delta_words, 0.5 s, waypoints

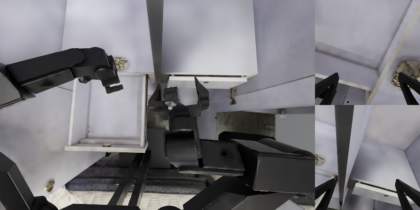R 50 328 90, -1 35 94, 95 -28 11, 99. L -206 523 170, -9 100 -2, -33 -1 94, 100. Camera 590, -2 99 10, 100 2 0

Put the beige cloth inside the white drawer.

L right 6 up 19 away 103 cw 9 tipright 4 open 1
